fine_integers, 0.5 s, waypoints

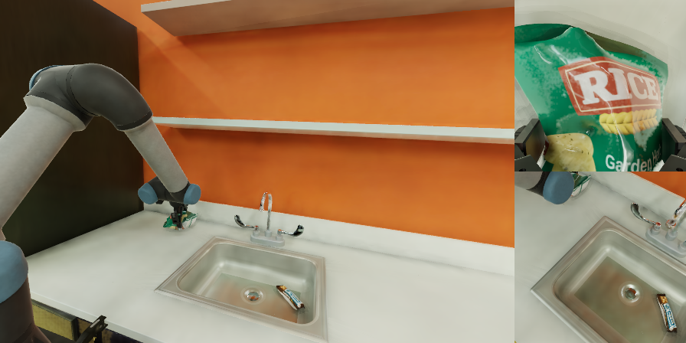R 675 152 39, 35 6 -94, 90 28 35, 76. Camera -128 -468 456, 94 30 -17, 31 -95 5
67456,15246,3947,17136,23036,3787,7601

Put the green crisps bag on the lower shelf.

63521,15488,21745,17047,22282,4209,7600
